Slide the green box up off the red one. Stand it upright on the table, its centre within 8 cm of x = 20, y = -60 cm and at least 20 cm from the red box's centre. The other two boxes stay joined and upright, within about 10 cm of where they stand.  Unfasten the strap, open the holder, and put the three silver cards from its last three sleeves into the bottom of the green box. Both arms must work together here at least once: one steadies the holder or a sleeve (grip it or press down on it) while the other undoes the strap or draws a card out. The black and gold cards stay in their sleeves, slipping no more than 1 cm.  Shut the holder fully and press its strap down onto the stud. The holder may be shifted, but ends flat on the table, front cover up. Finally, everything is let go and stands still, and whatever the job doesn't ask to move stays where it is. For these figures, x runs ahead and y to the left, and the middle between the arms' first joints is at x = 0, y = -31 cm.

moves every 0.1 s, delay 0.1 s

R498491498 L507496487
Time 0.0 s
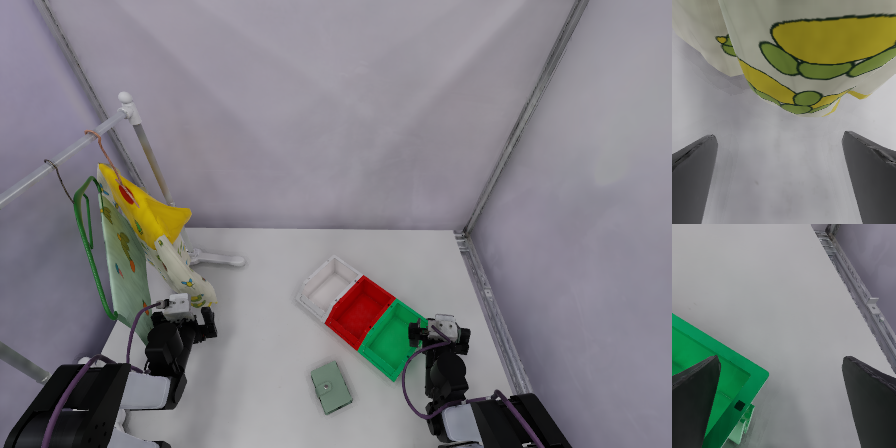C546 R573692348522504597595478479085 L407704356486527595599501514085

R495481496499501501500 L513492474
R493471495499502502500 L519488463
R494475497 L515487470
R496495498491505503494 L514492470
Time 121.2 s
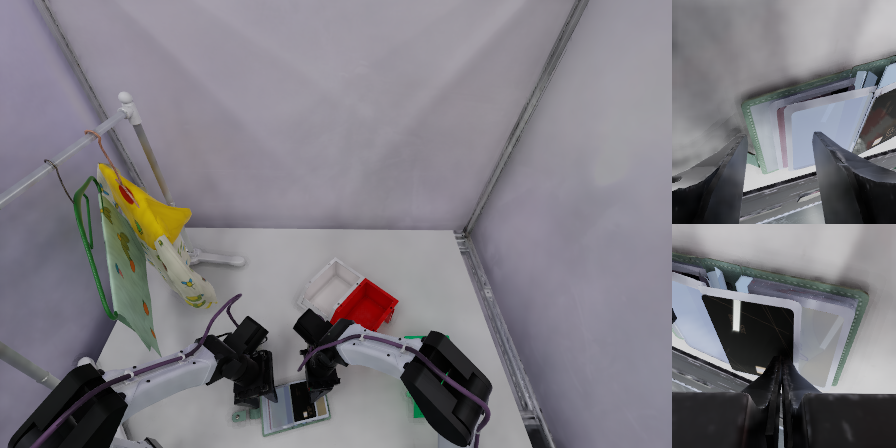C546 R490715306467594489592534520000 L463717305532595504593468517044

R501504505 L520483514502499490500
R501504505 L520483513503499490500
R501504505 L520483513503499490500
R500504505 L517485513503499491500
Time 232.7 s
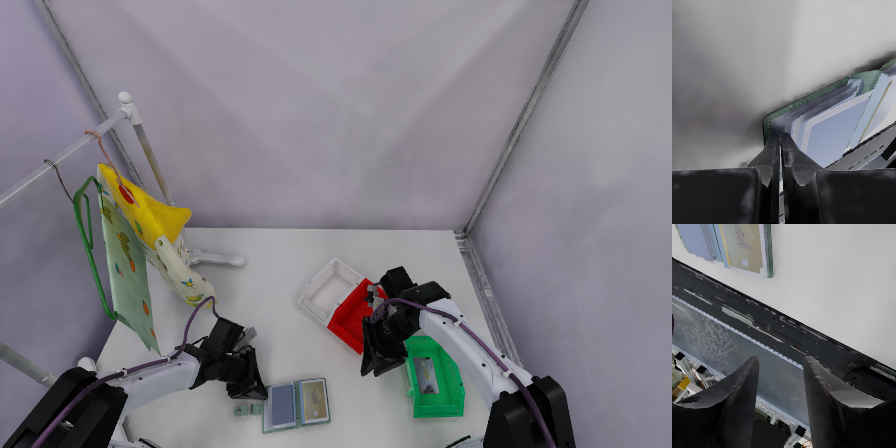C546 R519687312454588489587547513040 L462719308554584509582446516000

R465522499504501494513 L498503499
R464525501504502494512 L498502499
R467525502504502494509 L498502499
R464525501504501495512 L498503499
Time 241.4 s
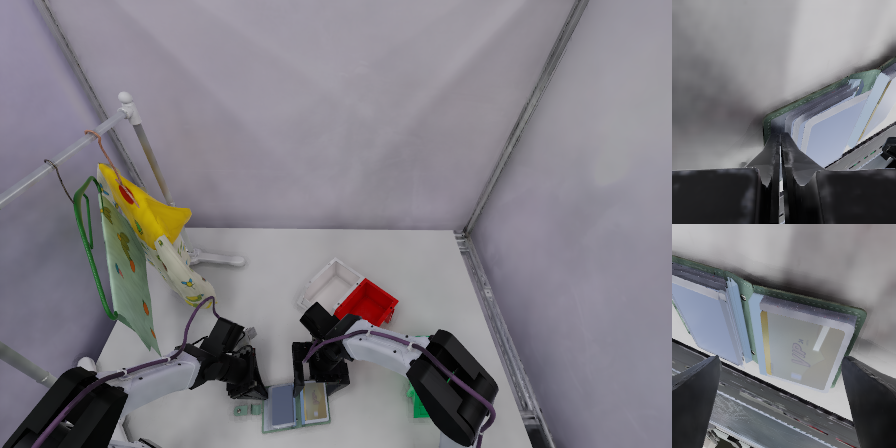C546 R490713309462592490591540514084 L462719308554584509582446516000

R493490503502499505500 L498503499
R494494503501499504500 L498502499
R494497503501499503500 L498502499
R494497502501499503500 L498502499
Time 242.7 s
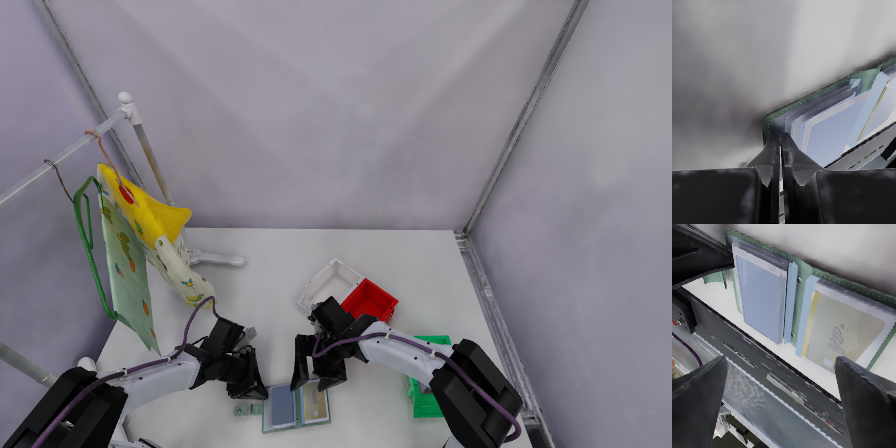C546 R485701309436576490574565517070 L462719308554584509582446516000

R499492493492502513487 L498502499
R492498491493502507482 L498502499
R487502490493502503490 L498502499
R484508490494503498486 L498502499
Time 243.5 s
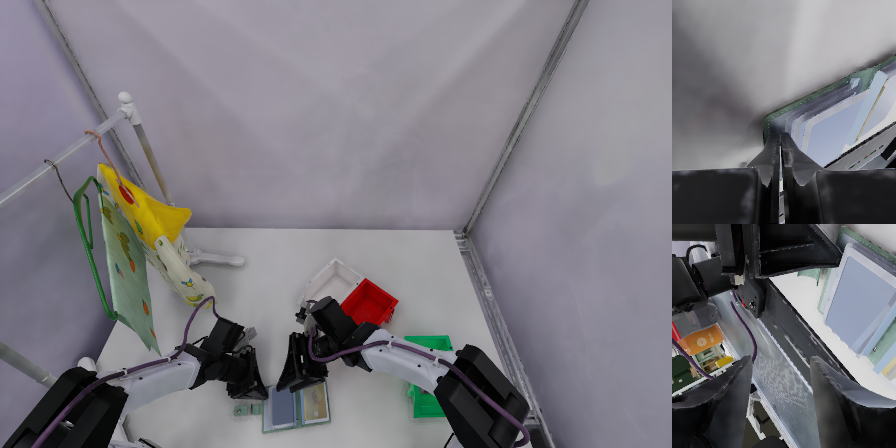C546 R472694305421559483557580516038 L462719308554584509582446516000

R494529502498507486500 L498502499
R496530504498507485500 L498502499
R496532504498507485500 L498502499
R499532503498506485500 L498502499
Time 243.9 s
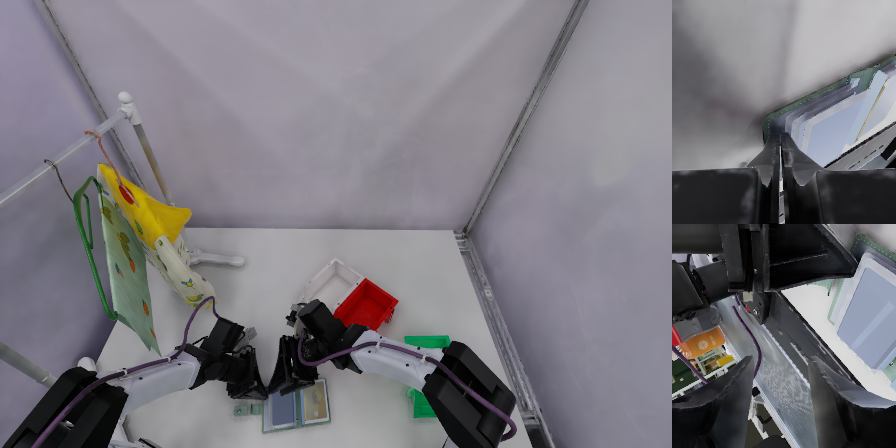C546 R468695305422561484559580515038 L462719308554584509582446516000

R502533502498506485500 L498502499
R503532503499506485500 L498502499
R502532503499506485500 L498502499
R502533502499506484500 L498502499
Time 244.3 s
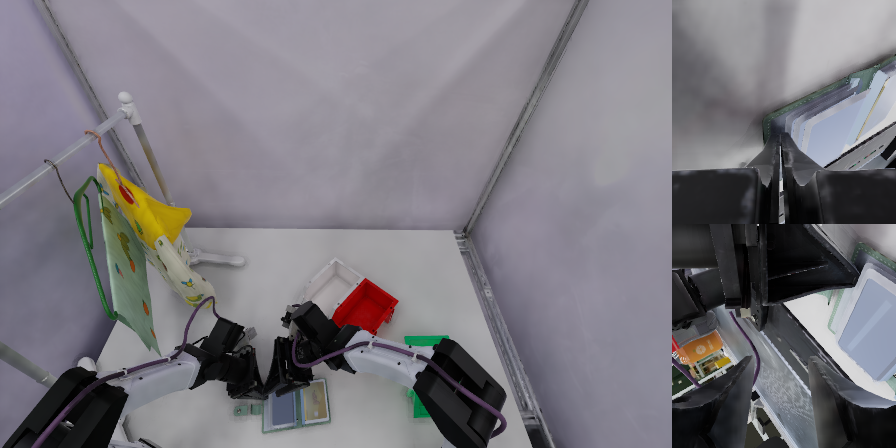C546 R466697305424563484561578516038 L462719308554584509582446516000

R504532502499506485500 L498502499
R506531503499506485500 L498502499
R509529503498506486500 L498502499
R509528503498506486500 L498503499
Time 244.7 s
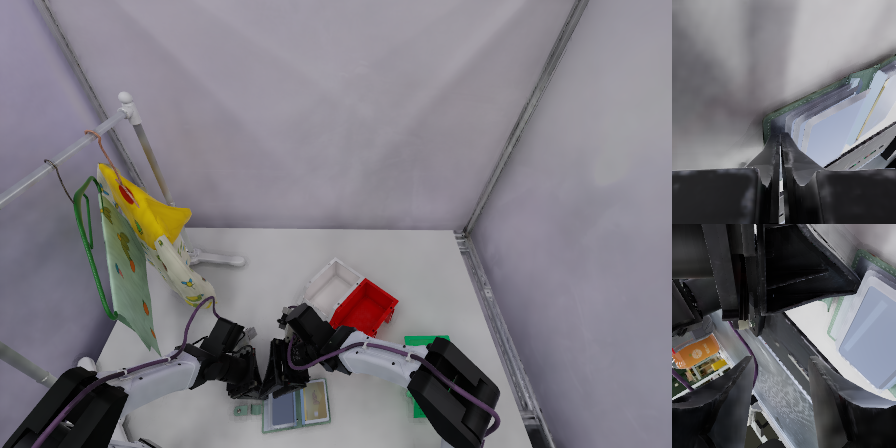C546 R465698305424564485562577516038 L462719308554584509582446516000

R510527503498506486500 L498502499
R510528503498505486500 L498502499
R511526501498505487500 L498502499
R510520499498504489500 L498502499
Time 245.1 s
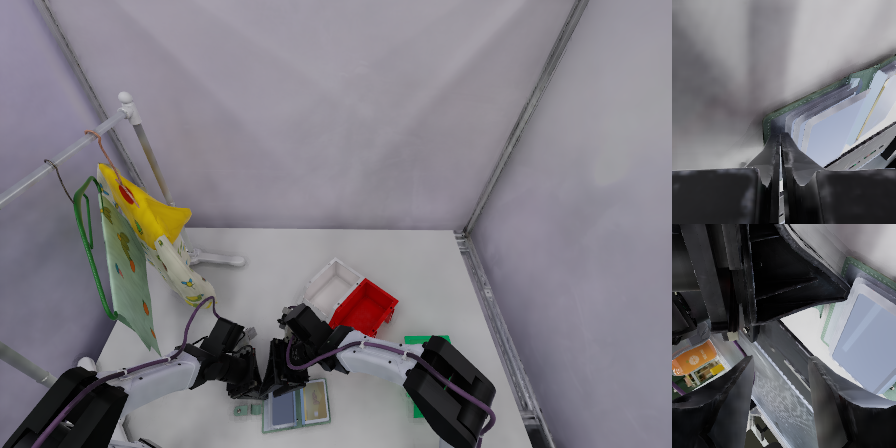C546 R465702305428568486566574514038 L462719308554584509582446516000

R508512499499503493500 L498502499
R505506499500501496500 L498502499
R503503500 L498502499
R502501499 L498502499
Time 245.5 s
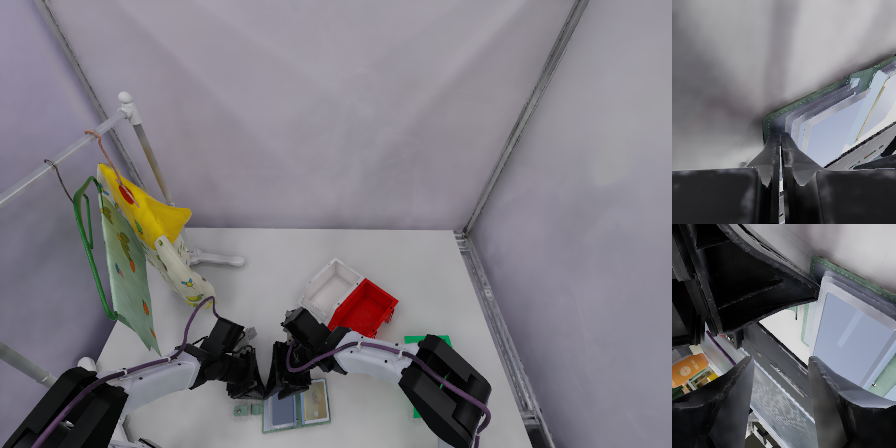C546 R467705305432572488571569512038 L462719308554584509582446516000

L498502499
L498502499
L498502499
R514498502501500494506 L498502499
R528497505502500486506 L498502499
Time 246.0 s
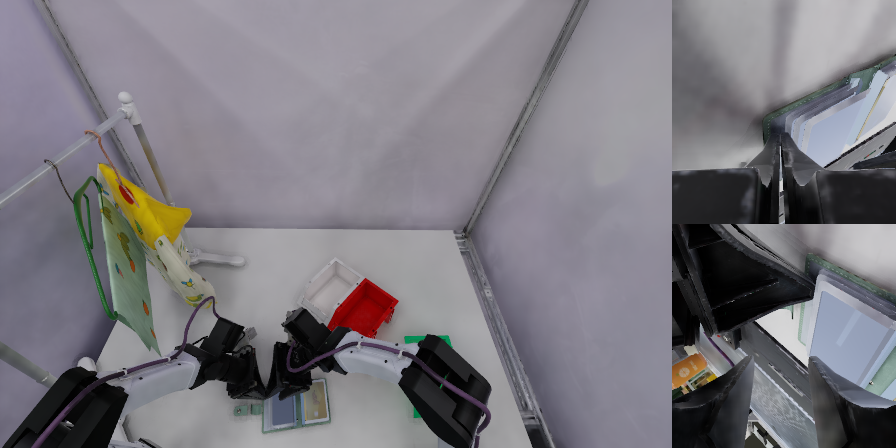C546 R468705305433573487572568511039 L462719308554584509582446516000

R540496508504499479515 L498502499
R546492511506499477511 L498502499
R549494513507499476514 L498502499
R551498511507499476507 L498502499
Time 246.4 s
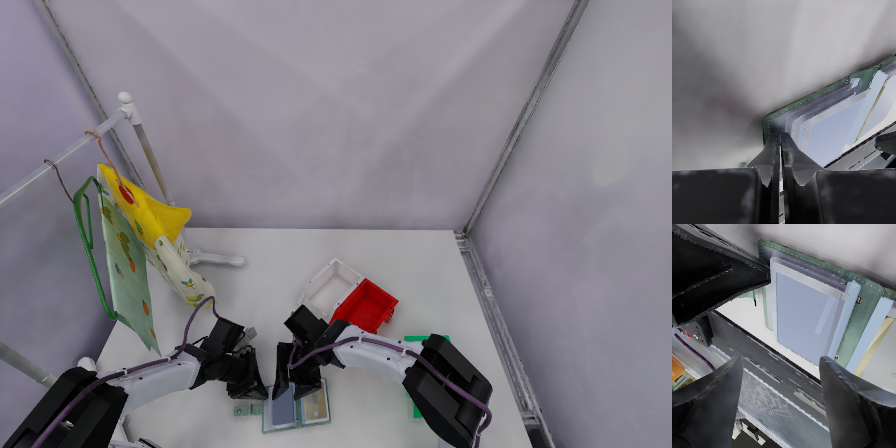C546 R477706306450586488585552513055 L462719308554584509582446516000

R540499508505499481505 L498502499
R535502506505499483506 L498502499
R530502507505499485506 L498502499
R526503508505499486500 L498502499
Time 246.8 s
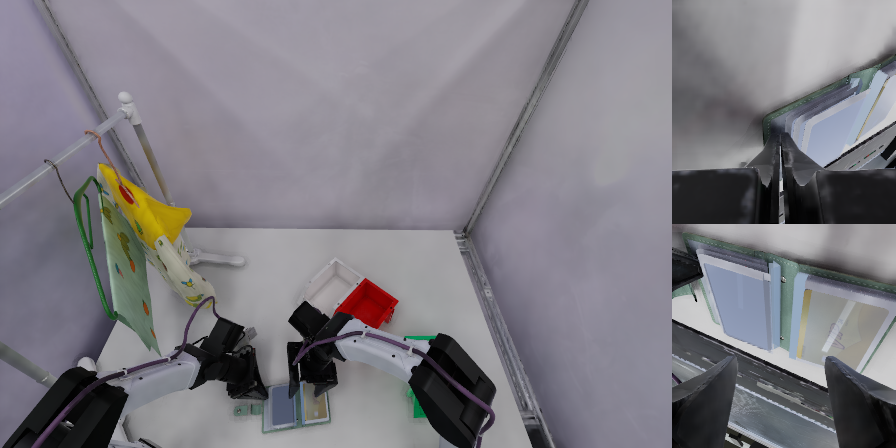C546 R487708307466594491592535515065 L462719308554584509582446516000

R523502509505500488500 L498502499
R517501507503500491500 L498503499
R514504506502500492500 L498503499
R510506505502500493500 L498502499
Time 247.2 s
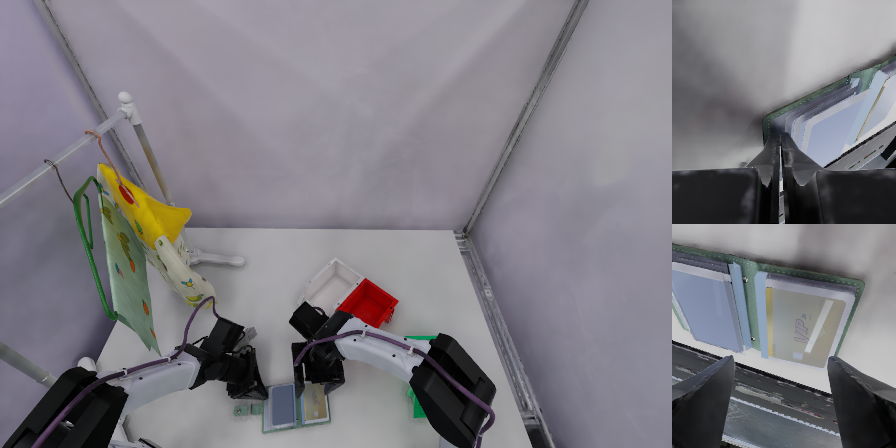C546 R491709308475597494595526517065 L462719308554584509582445516000

R508508505502500494500 L498502499
R508510504501499494500 L498502499
R507510503501499494500 L498502499
R506509503501499494500 L498502499
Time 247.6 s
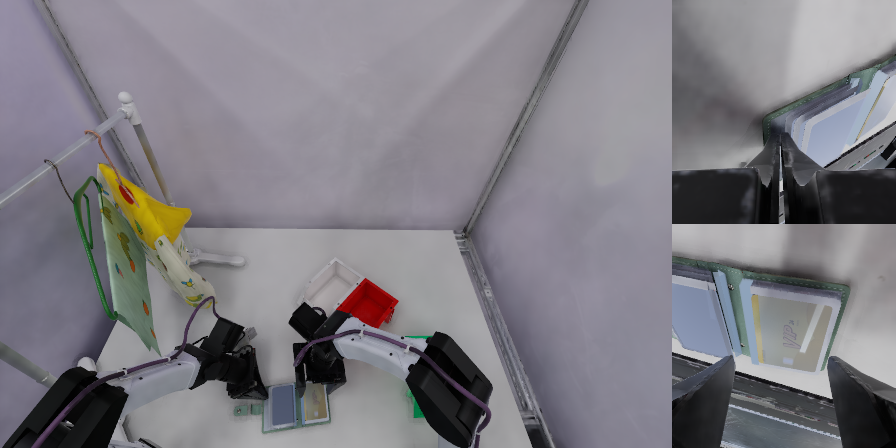C546 R492712309479597494596522517065 L462719308554584509582445516000

R505505503501499496500 L498502499
R504502503501500497500 L498502499
R504500502 L498502499
R503499502 L498503499
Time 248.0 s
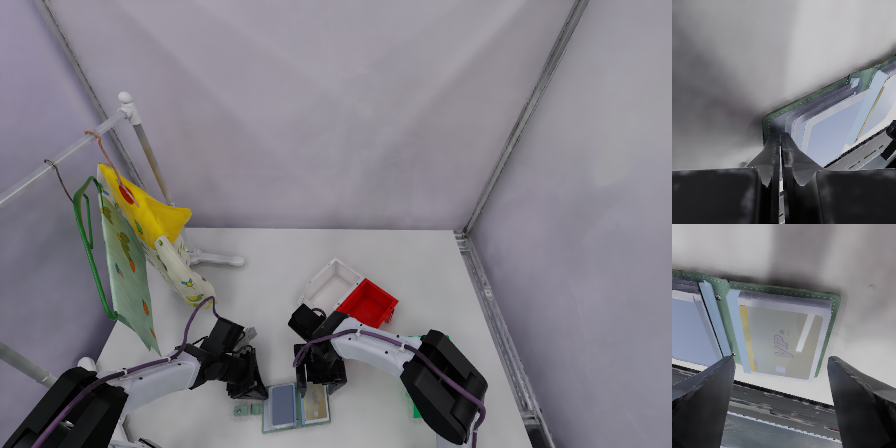C546 R493713309481598495597520516065 L462719308554584509582445516000

R503499502 L498503499
R503499502 L498502499
R502500501 L498502499
R502500500 L498502499
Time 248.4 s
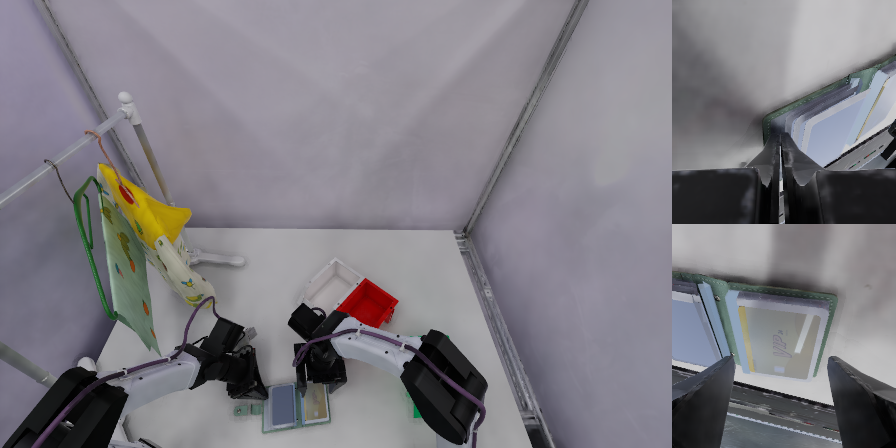C546 R493713310482598495597519517065 L462719308554584509582445516000

L498502499
L498502499
L498502499
L498502499
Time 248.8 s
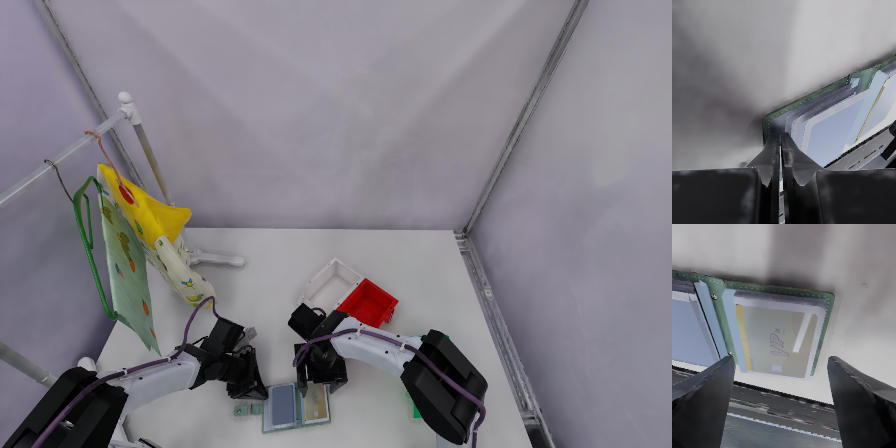C546 R494713310482598495597518517065 L462719308554584509582445516000

R500505500 L498502499
R500509500 L498502499
R500511500 L498502499
R499513500 L498502499
R499514500 L498502499
R500513499 L498502499
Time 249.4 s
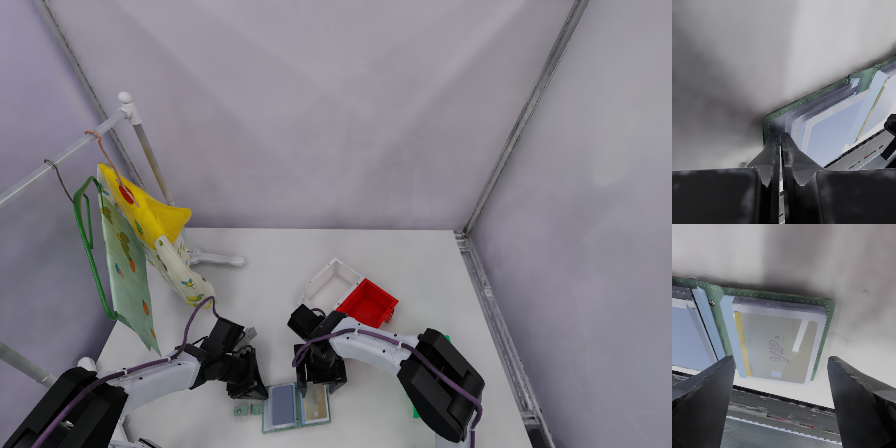C546 R493715310482598495597518517065 L462719308554584509582445516000

R502514498 L498502499
R502514498 L498502499
R502511498 L498502499
R502509498 L498502499
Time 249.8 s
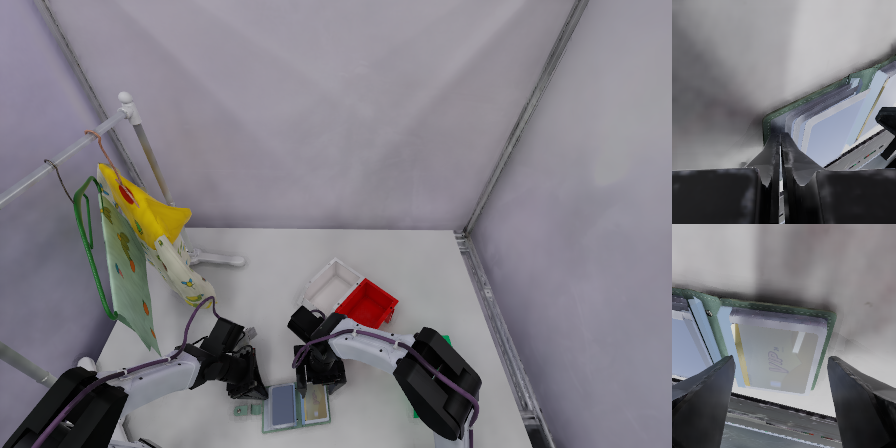C546 R493717310483598495597518517065 L462719308554584509582445516000

R502507498 L498502499
R502507498 L498502499
R502507498 L498502499
R502505498 L498503499
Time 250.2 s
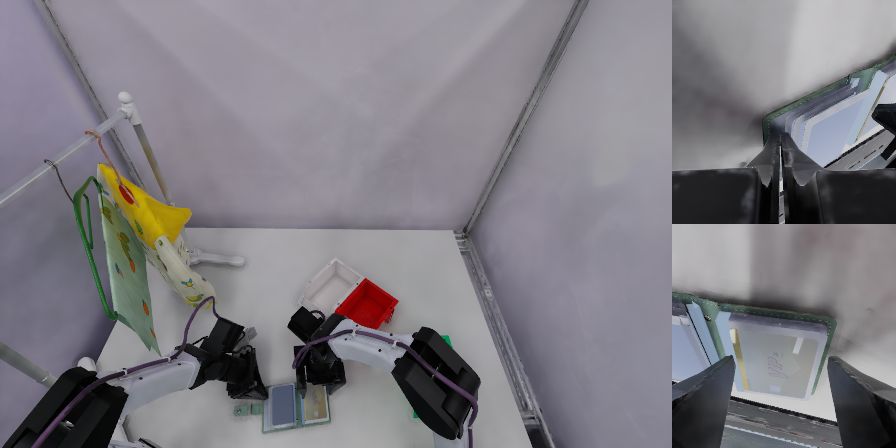C546 R493718310482598495597518517065 L462719308554584509582445516000

R501503499 L498502499
L498502499
L498502499
R498501499 L498502499
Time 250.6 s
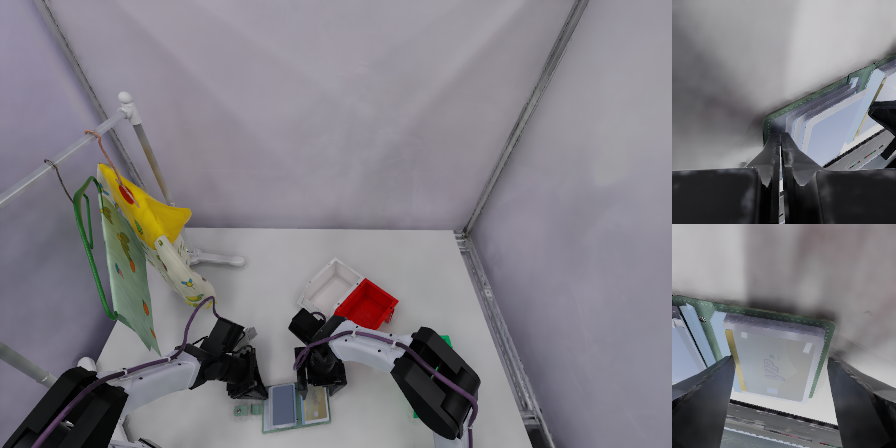C546 R493718310482598495597518517065 L462719308554584509582445516000

R497499499 L498502499
R495498499 L498502499
R493496499 L498502499
R491495499 L498503499
R490495498 L498502499
R489495499 L498502499
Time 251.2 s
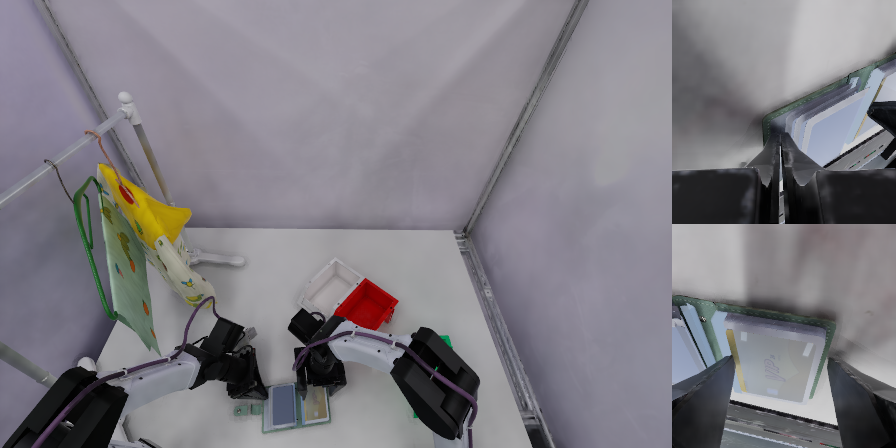C546 R493718310483598496597518518065 L462719308554584509582445516000

R489494499 L498502499
R489494500 L498503499
R490494499 L498502499
R490493499 L498502499
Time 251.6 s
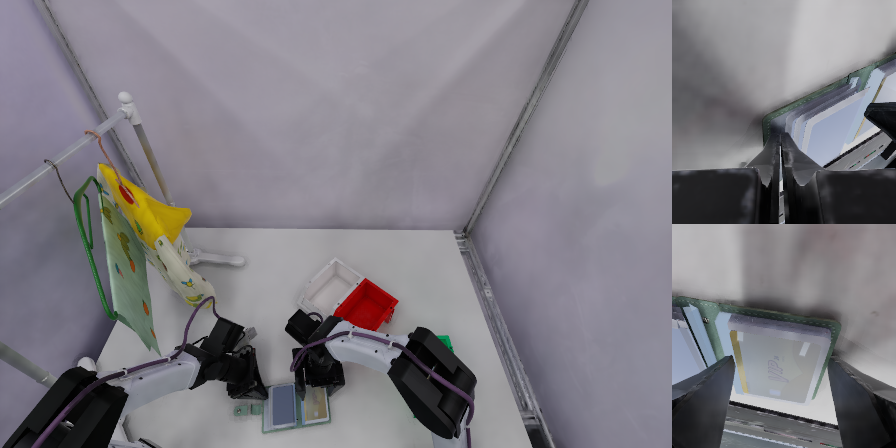C546 R493719309485599496597516518065 L462719308554584509582445516000

R490493500 L498502499
R490493500 L498502499
R490493500 L498502499
R490493499 L498502499
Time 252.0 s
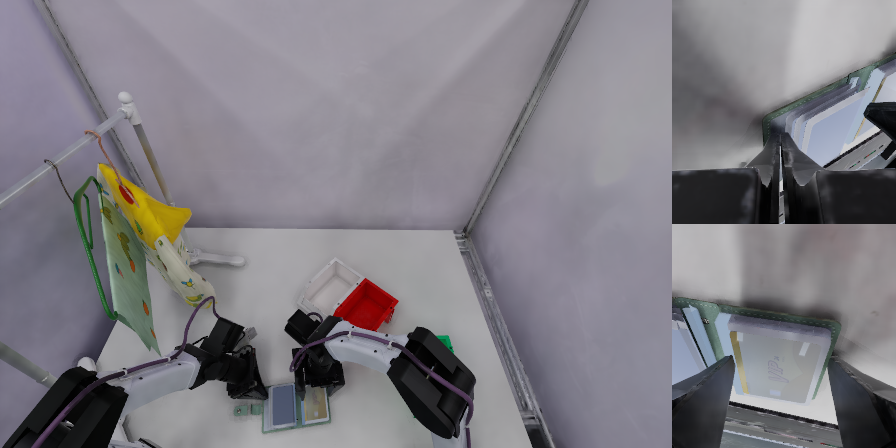C546 R493719309485599496597515518066 L462719308554584509582445516000

R490494500 L498503499
R491495500500500503500 L498502499
R491497500500500504500 L498502499
R491498500500500504500 L498502499
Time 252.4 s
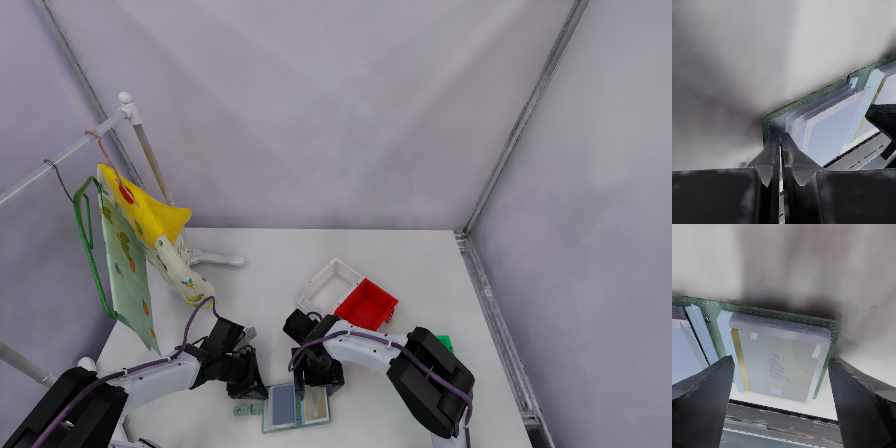C546 R493718309487599496598514517066 L462719308554584509582445516000

R491499500500500504500 L498502499
R492499500500500504500 L498503499
R491500500500499504500 L498502499
R492496500499499508500 L498502499
R492493500499500513500 L498502499
R492490499498499517500 L498502499
R492487499497499521500 L498502499
R492480501497499524500 L497503499
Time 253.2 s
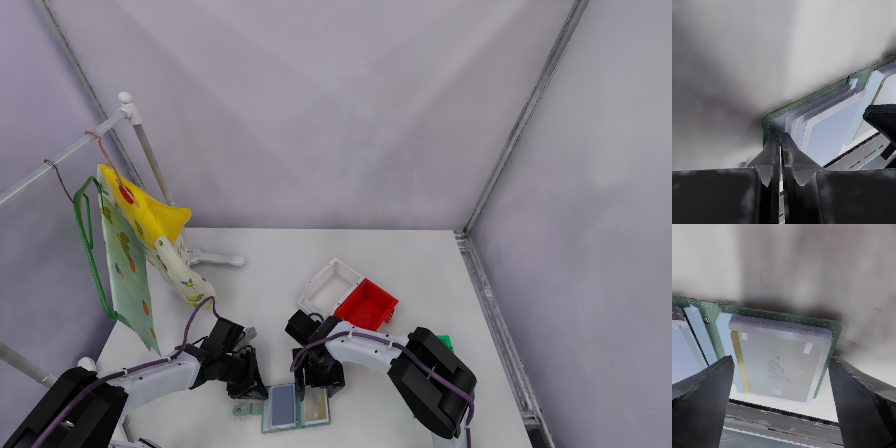C546 R493718309481598494597520515066 L462719308554584509582445516000

R491477502498498526500 L498502499
R490475502498498527500 L498502499
R490474502499497528500 L498502499
R487473501499497530500 L498502499
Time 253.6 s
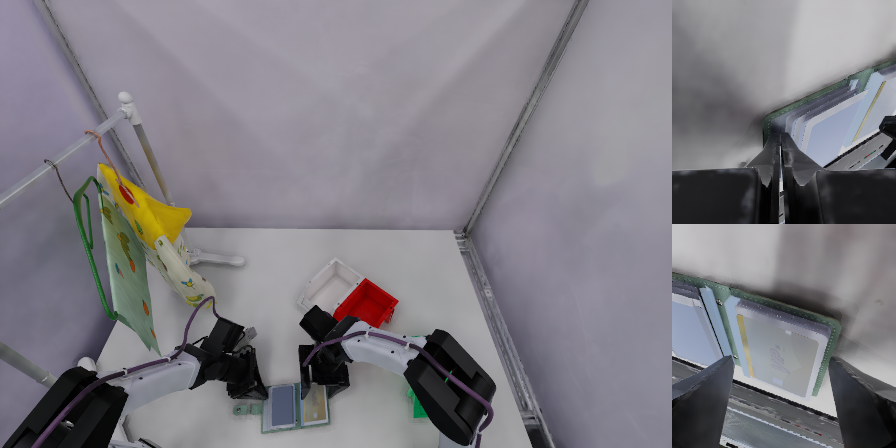C546 R493715309465593491593536512067 L462719308554584509582445516000

R485471501499497531500 L498502499
R481468500499497532500 L498502499
R478466500499496533500 L498502499
R473465499500496532500 L498502499
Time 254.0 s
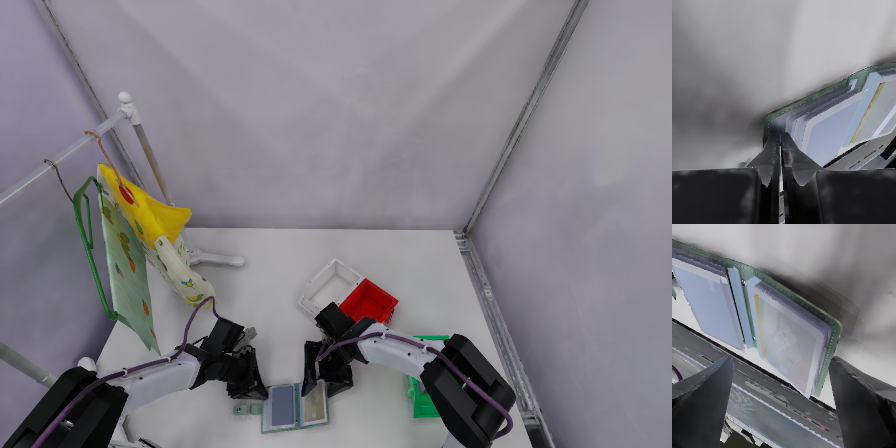C546 R491710308447584488583554509067 L462719308554584509582445516000

R474465500500497530500 L498502499
R484476499500499520500 L498502499
R493485499500500513500 L498502499
R498492499500500507500 L498502499
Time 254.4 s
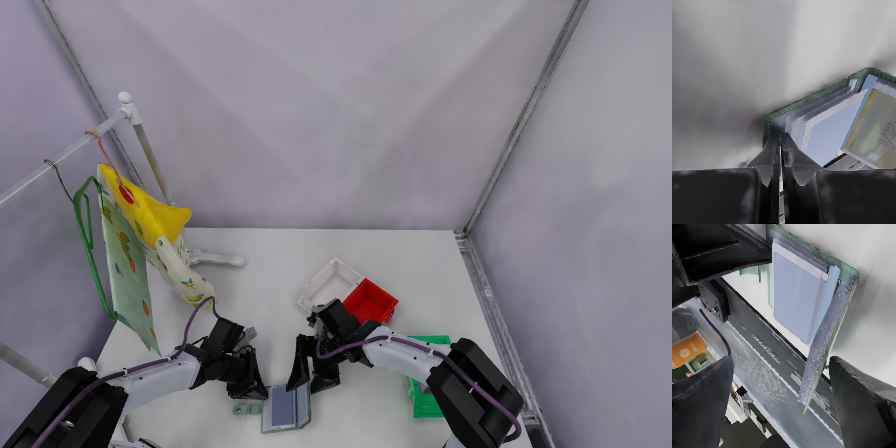C546 R481701308427567485566575510067 L462719308554584509582445516000

R501496498500501504500 L498502499
R502499497500501503500 L498502499
R503501497 L498502499
R506503498 L498502499
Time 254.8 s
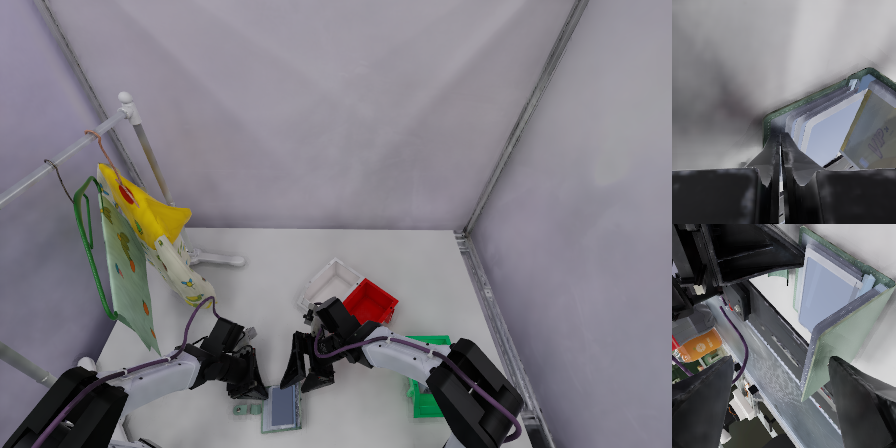C546 R478698308423562484561578510067 L462719308554584509582445516000

R508505498 L498502499
R509505498 L498502499
R510505498 L498502499
R510506498 L498502499
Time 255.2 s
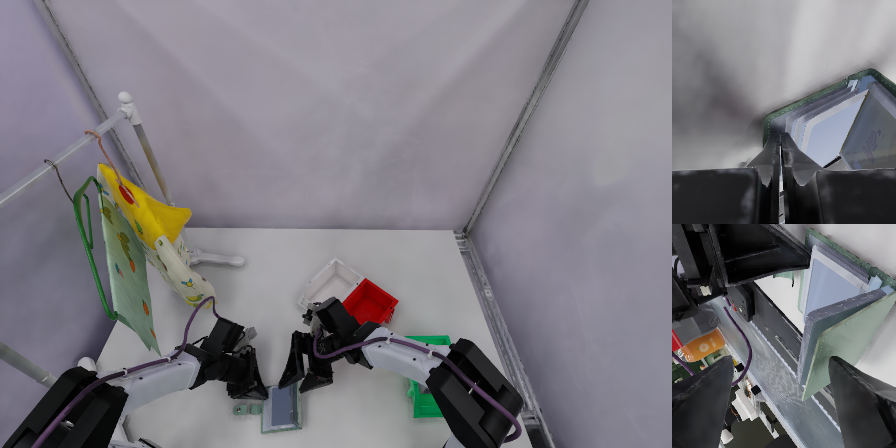C546 R478698308423562485561579509067 L462719308554584509582445516000

R510506498 L498502499
R510505499 L498502499
R507503501 L498502499
R505501502 L498502499
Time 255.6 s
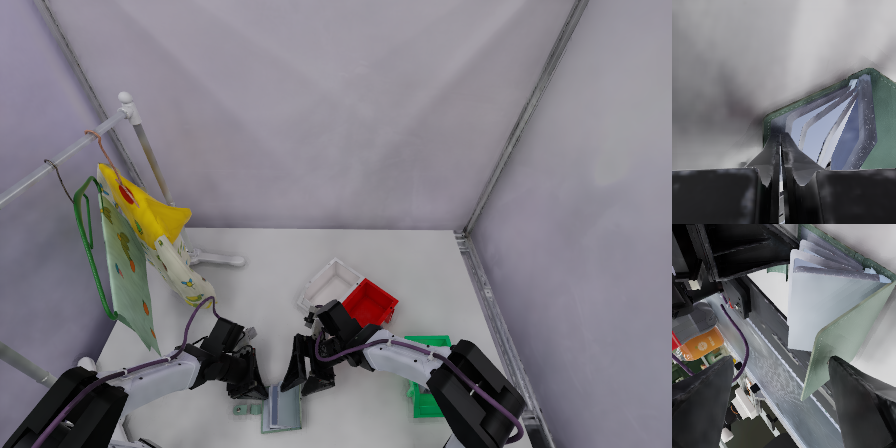C546 R479699307423562484562578509067 L462719308554584509582445516000

R503501502 L498502499
R503502502 L498502499
R503503502 L498502499
R502503502 L498502499
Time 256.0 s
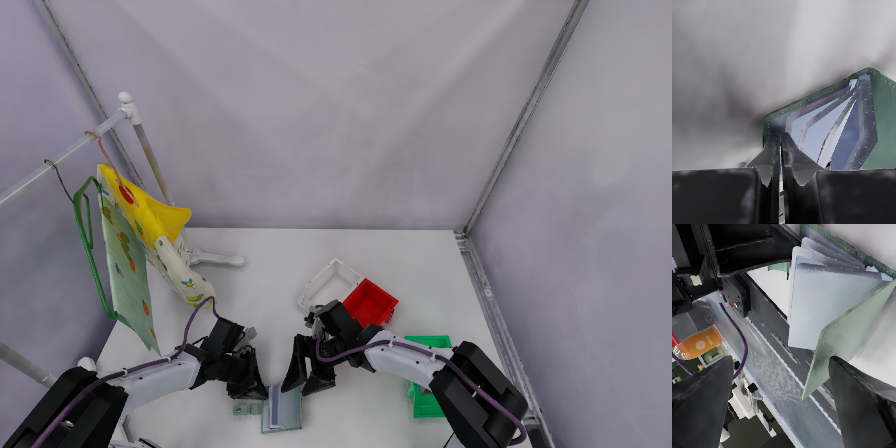C546 R480699306423562484561579511067 L462719308554584509582445516000

R502502502 L498502499
R502502501 L498502499
R502502501 L497502499
R501502500 L498502499
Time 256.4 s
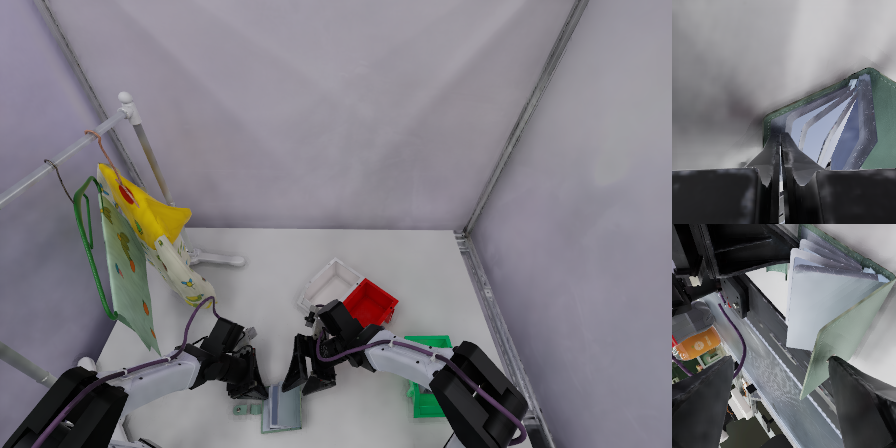C546 R480699307423562485561578511067 L462719308554584509582445516000

L498502499
L498502499
L498502499
R495502499500500500491 L498502499
